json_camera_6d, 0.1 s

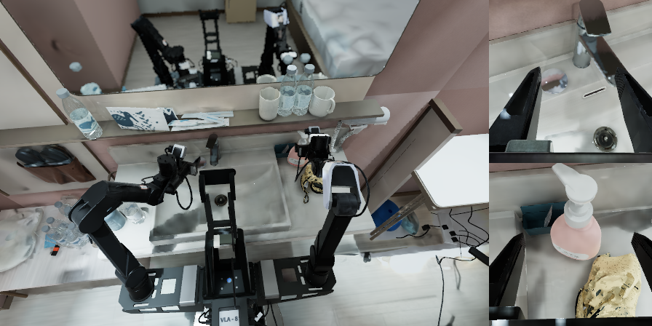R 271 -78 1054, -1 -37 93, 100 -1 0, 86. L -212 -24 970, 26 -54 80, 96 22 -16, 60. Camera 1055, 0 -57 -82
{"right": {"position": [0.271, -0.078, 1.054], "rotation": [-0.010, -0.928, -0.371, 1.000, -0.012, 0.005], "gripper": 0.086}, "left": {"position": [-0.212, -0.024, 0.970], "rotation": [0.093, -0.810, -0.580, 0.962, 0.223, -0.157], "gripper": 0.060}}

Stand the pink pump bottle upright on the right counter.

{"right": {"position": [0.272, -0.079, 1.063], "rotation": [-0.010, -0.929, -0.369, 1.000, -0.013, 0.004], "gripper": 0.080}, "left": {"position": [-0.212, -0.024, 0.971], "rotation": [0.093, -0.810, -0.579, 0.962, 0.223, -0.157], "gripper": 0.060}}
